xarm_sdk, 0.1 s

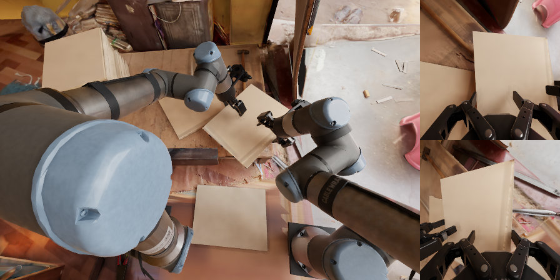R 398 -123 348, 24 30 -93, -58 -72 -38, 88. L 499 8 339, 0 -32 -95, -65 -72 24, 88. Camera 77 11 1005, 37 12 -92, 12 -99 -8
right.set_servo_cartesian([397.5, -122.6, 347.6, -157.7, 0.0, -38.9])
right.set_gripper_position(850)
left.set_servo_cartesian([498.5, 8.3, 339.4, 165.9, -11.9, -39.2])
left.set_gripper_position(850)

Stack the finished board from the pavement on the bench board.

right.set_servo_cartesian([433.9, -18.0, 348.5, -156.9, 0.0, -46.4])
left.set_servo_cartesian([546.5, 93.0, 337.1, 165.6, -12.2, -46.7])
